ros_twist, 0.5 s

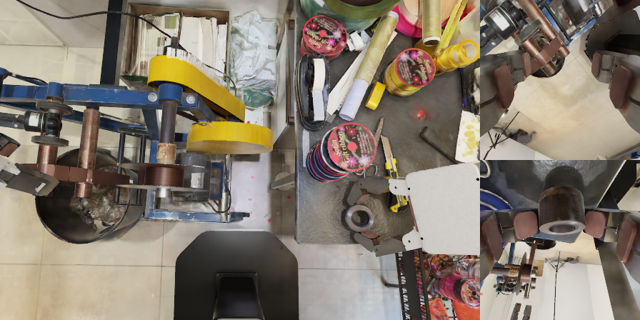R 340 -265 46, -9 51 -85, -98 -17 0, 38. L 440 426 160, -8 -3 -100, -67 -74 8, 102. Camera 364 19 838, 13 -2 -99, 0 -100 2

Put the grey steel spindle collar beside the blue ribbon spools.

right_twist: {linear: {x: 0.004, y: -0.002, z: -0.009}, angular: {x: 0.00, y: 0.00, z: 0.00}}
right_gripper: {position: 0.034}
left_twist: {linear: {x: 0.000, y: 0.000, z: 0.000}, angular: {x: 0.00, y: 0.00, z: 0.00}}
left_gripper: {position: 0.102}
